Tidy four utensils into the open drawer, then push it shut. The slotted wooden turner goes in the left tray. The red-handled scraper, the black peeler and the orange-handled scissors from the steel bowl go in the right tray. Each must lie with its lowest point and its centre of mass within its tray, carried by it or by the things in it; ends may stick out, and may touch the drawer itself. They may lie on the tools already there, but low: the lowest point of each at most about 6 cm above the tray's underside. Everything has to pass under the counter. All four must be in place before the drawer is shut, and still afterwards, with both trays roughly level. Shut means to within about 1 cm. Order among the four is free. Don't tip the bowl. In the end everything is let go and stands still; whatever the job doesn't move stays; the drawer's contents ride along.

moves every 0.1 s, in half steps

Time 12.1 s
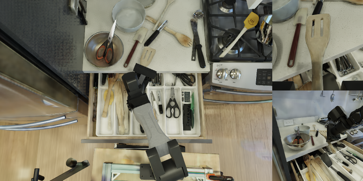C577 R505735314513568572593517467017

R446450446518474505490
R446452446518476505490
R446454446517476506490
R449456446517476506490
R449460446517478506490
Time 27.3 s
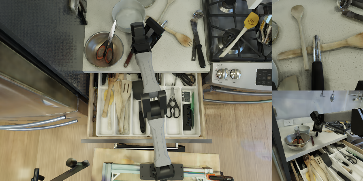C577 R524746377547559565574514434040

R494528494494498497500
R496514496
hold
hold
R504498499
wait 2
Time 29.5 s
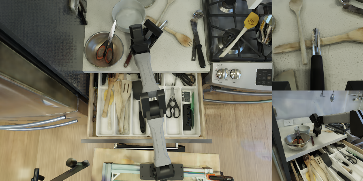C577 R523750376547561564574512434023

R499492501501500501478
R499492501501500501478
R499492501
R499494501
R497472503504500502490
R497450506508500503490
R497428508513500505490
R498406510515500505490
R501392501518498505490
R506394492518496505490
R518420469513492505490
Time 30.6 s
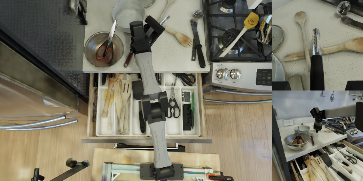C577 R524737374546557568574516435023

R528440460513486505490
R538464447508482503490
R544474447508480503490
R539474452511480503490
R534470451511478503490
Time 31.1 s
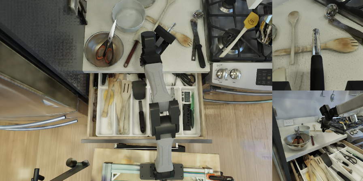C577 R532733360542559569578515439023

R530468450511476503490
R530466450511474503490
R533470447511474503490
R534474446510474502490
R533480441507474502490
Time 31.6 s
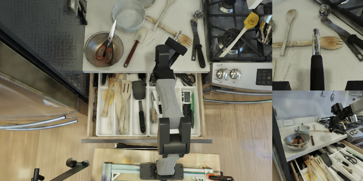C577 R542730344533559573584517448023

R530484441506474500490
R530486439506472500490
R529488437506472500490
R530492436506472500490
R530494436506472500490
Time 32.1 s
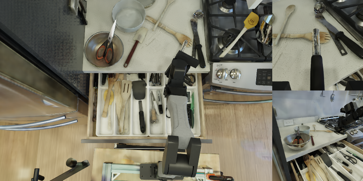C577 R551728329525560576589517458023

R529496434503472500490
R527498433503472500490
R526500431503470500490
R524504430501470499490
R524508430501470499490
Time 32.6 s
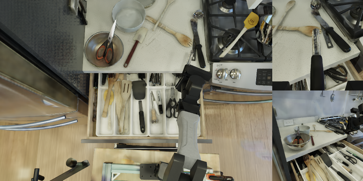C577 R560727314517560578593517467023

R523510428501470499490
R522514424499468499490
R519518421497468500490
R516522418496468501490
R512528414493468504490
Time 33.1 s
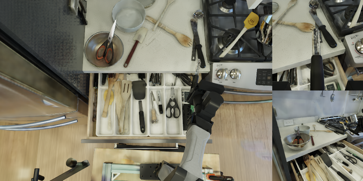C577 R571726300511558581596514477023

R509534411490468504490
R507538411491466505490
R501552414491466505490
R497562418493468507490
R489580430493470507490
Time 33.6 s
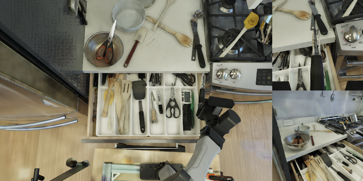C577 R580731284504560580599511487023

R486590444494472508490
R480606461495476510490
R478614474497482508490
R482608490501486504490
R491598503506490500490
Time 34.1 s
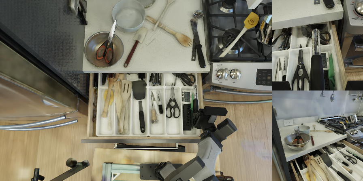C577 R577750276494565576598516494023

R501590510510492496490
R504588510511494495490
R504588510511494495490
R504586510511496495490
R504556510511496495490
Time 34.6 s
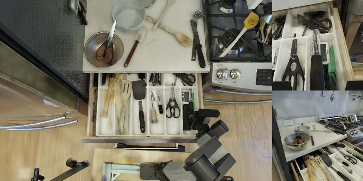C577 R577769276492565576598517496023

R503550509511496495490
R503544509511496495490
R498550504509496497490
R493546501506496500490
R494536503507496499490
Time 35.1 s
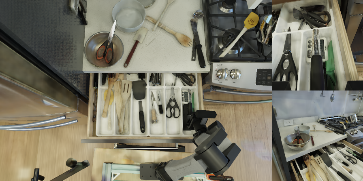C577 R578777277493564577599515496023

R496524504507496499490
R494522503506496500490
R494522503506496500490
R493520501504496502490
R492522500504496502490
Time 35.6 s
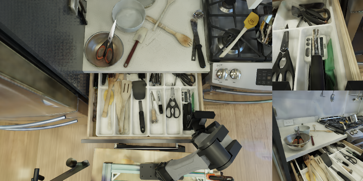C577 R578781277494563578599514496023

R493522501504496502490
R494522503504496502490
R493522501504496502490
R496522504504496502490
R497520503504496502490
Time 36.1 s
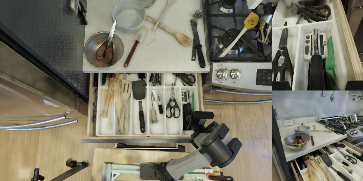C577 R578783277494563577599514496023

R497516503504496502490
R494510503504496502490
R494508503504496502490
R493508501504496502490
R493510501504496502490
